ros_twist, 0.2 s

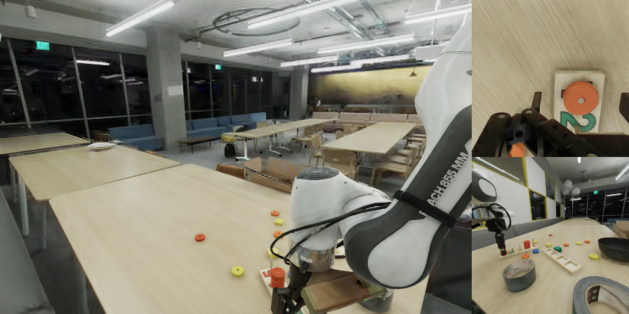R 369 186 29, 0 0 -100, 48 87 0, 78. Camera 195 557 500, 69 -68 -25, -71 -71 -2

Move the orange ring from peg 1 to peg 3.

twist: {linear: {x: -0.002, y: 0.004, z: 0.003}, angular: {x: 0.00, y: 0.00, z: 0.01}}
gripper: {position: 0.078}
